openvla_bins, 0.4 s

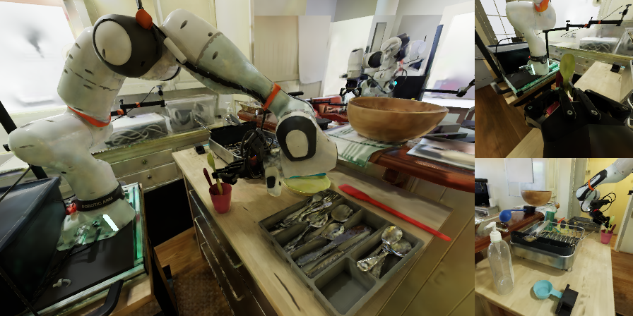R -66 51 572, -90 18 40, 30 -41 86, 15. Camera 426, -5 -90 -44

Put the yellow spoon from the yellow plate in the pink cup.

130 137 132 129 127 130 1
